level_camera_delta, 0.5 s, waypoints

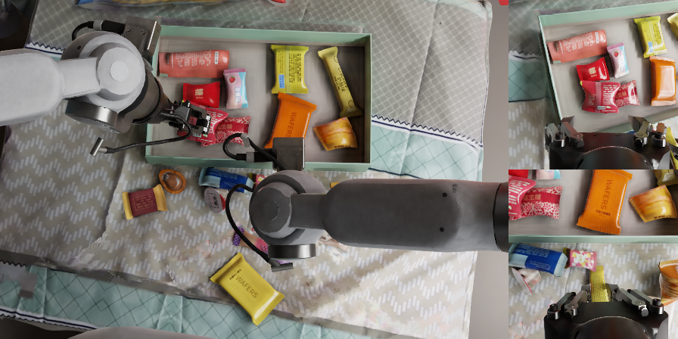R 44 1154 206, 0 98 18, 100 0 2, 22. L -110 1080 320, 23 97 8, 95 -20 -25, 80. Camera 1170, 0 97 23, 100 0 0

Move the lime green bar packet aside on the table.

R500500500500500500497 L499498501500500500501
